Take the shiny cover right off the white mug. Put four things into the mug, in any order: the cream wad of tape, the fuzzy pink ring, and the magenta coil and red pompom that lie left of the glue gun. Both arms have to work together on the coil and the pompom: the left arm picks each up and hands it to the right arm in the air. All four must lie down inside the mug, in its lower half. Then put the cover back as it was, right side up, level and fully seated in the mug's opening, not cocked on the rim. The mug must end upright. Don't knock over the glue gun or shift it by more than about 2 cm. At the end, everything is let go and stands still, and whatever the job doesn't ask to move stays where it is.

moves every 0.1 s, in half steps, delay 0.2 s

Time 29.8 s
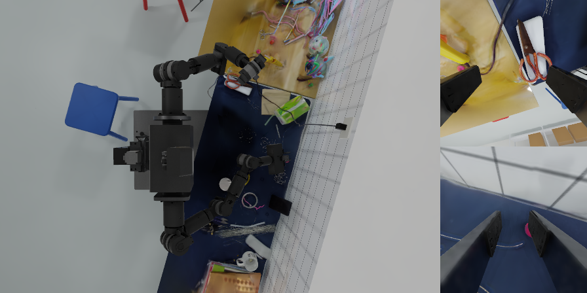C592 R607991218571570508510501400034e515931155 L545968327491600502433495426086e510937351

R500500484
R502500486
R502500488
R500500490
R500500490
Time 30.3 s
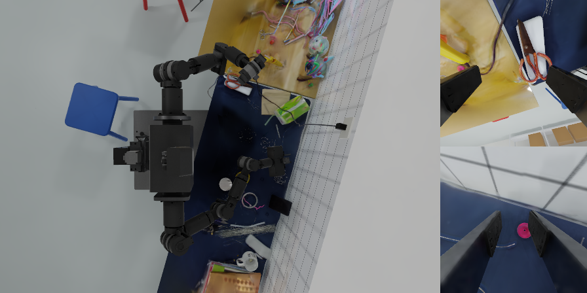C592 R608990214571570508510501400034e517931151 L545968327491600502433495426086e510937351

R500500490
R502500492
R502500494
R500490494
R500478492
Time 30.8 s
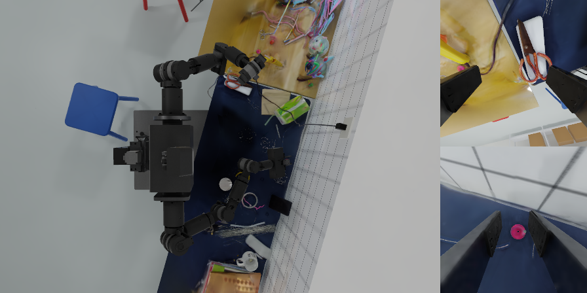C592 R608990212571570508510501400034e518931149 L545968327491600502433495426086e510937351

R500484494
R500494496
hold
hold
hold
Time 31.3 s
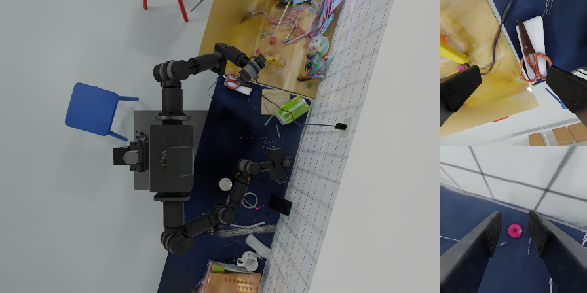C592 R607988211571570508510501400034e518931147 L545968327491600502433495426086e510937351

hold
R500506500
R498512502
R498512500
R500508500
R500508500
R500508500
R500508500
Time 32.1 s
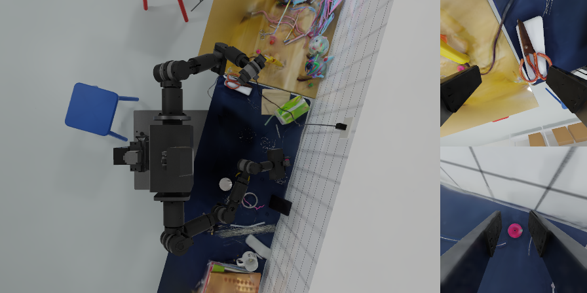C592 R607989211571570508510501401034e518932147 L545968327491600502433495426086e510937351

R500506500
R500506500
R500506500
R500506500
R500506502
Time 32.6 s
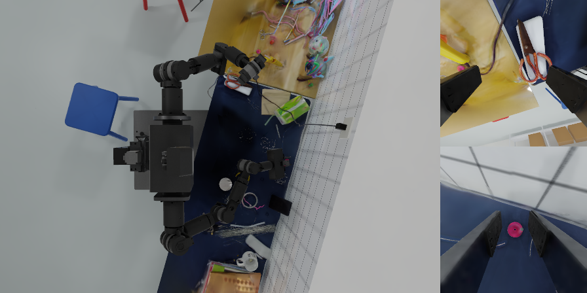C592 R608991211571570508510501401034e517932147 L545968327491600502433495426086e510937351

R498504502
R498504500
R500504500
R500504500
R500504500
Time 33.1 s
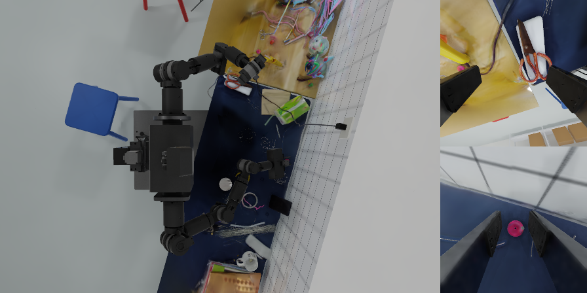C592 R607992211571570508510501401034e517933148 L545968327491600502433495426086e510937351

R500506500
R500506500
R500504500
R500504500
hold
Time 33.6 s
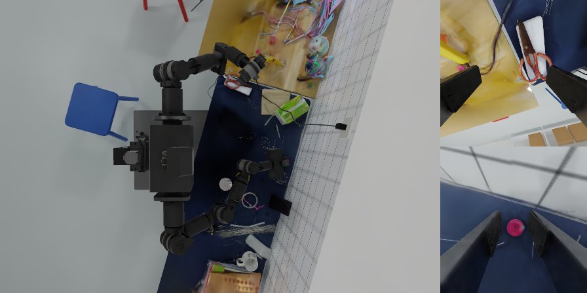C592 R607993211571570508510501401034e517933148 L545968327491600502433495426086e510937351

hold
hold
hold
R500500500500500500479
R500498500500500500479
R500500500500500500492
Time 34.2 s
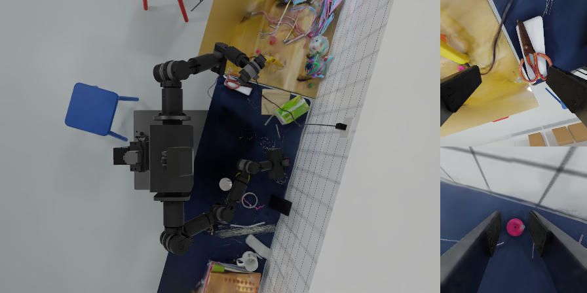C592 R607994211571570508510501401027e517933148 L545968327491600502433495426086e510937351

hold
hold
hold
R500500500500500500506
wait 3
R498498500e500498500
R490488500500502502500e502496500
R478478500500506506500e506494498
R466468496502510508500e508490496
R458456494502512508500e510488492
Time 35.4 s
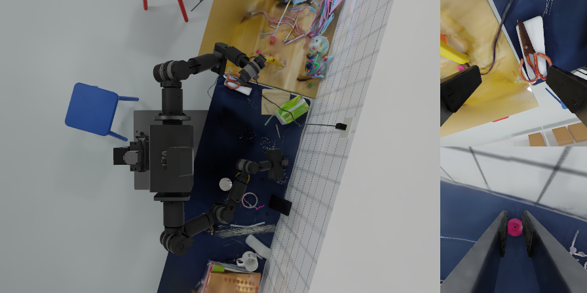C592 R605993210569572506508501400017e517933148 L545968327491600502433495426086e510937351

R450448490500512508500e510488492
R444440486500512508500e510486490
R440436480500512508500e512486488
R442434472498510508500e512486488
R442432468498508506500e510486490
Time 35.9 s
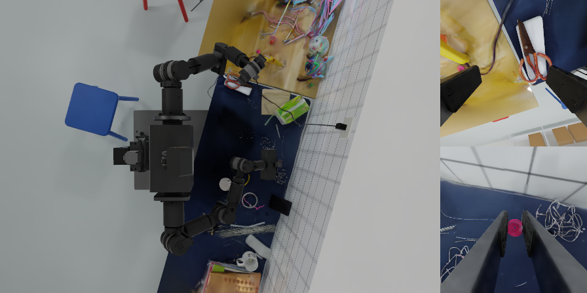C592 R591978207564577499496502400017e519930146 L545968327491600502433495426086e510937351

R446434464498510504500e510488490
R452444464496508504500e508488494
R460452468496506502500e506490494
R472464476e506492494
R484478486e504496494
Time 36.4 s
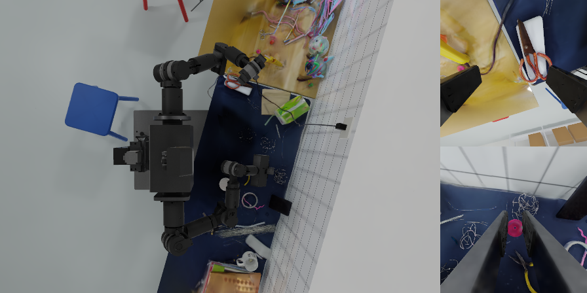C592 R577962198560580492488499401017e522927143 L545968327491600502433495426086e510937351

R494492492e502498498
hold
hold
hold
hold
